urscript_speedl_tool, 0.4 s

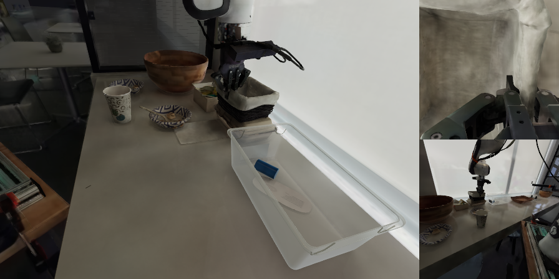R 85 265 631, 7 100 3, -88 7 -47, 13. Camera 396, 4 57 82, 100 -8 0

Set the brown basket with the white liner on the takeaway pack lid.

speedl(in_tool([0.000, 0.001, 0.001, -0.01, -0.01, 0.00]), a=5)
rq_move(97)
